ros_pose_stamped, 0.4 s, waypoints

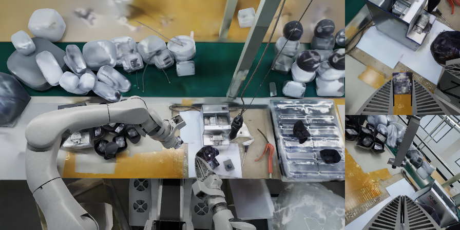R 351 -113 140, 86 29 -42, 51 -59 63, 3. L 424 -11 157, 11 -29 -95, -82 -57 8, 37. Camera 73 -6 1263, 40 2 -92, 5 -100 0
right_pose: {position: {x: 0.3507, y: -0.1128, z: 0.1404}, orientation: {x: 0.720, y: 0.438, z: 0.525, w: 0.119}}
right_gripper: {position: 0.0034}
left_pose: {position: {x: 0.4242, y: -0.0107, z: 0.1574}, orientation: {x: 0.878, y: -0.453, z: 0.115, w: 0.104}}
left_gripper: {position: 0.0368}

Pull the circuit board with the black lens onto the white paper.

right_pose: {position: {x: 0.3501, y: -0.1720, z: 0.1407}, orientation: {x: 0.731, y: 0.412, z: 0.531, w: 0.120}}
right_gripper: {position: 0.0000}
left_pose: {position: {x: 0.4042, y: -0.0432, z: 0.1479}, orientation: {x: 0.875, y: -0.445, z: 0.163, w: 0.101}}
left_gripper: {position: 0.0313}
